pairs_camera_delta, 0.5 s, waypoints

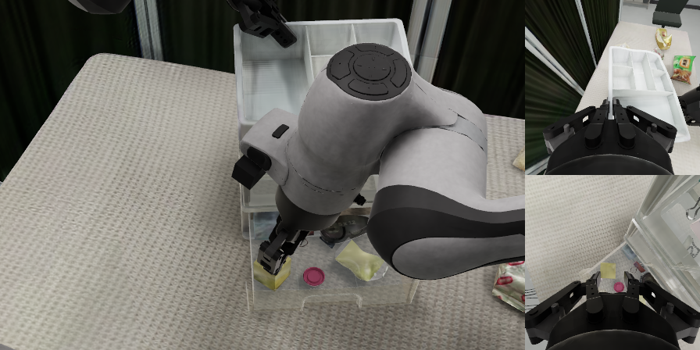R 29 90 866, -19 55 81, 57 -61 55, 47. L 25 -183 892, 61 51 61, 5 74 -67, 5. Camera 769, 0 -67 -74

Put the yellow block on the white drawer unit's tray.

R: position x=-8 y=+4 z=+2 rotation rx=+1.2 ry=-0.5 rz=+1.5 grip=+1 | L: position x=-1 y=+0 z=+0 rotation rx=-0.3 ry=-0.2 rz=-0.2 grip=-5
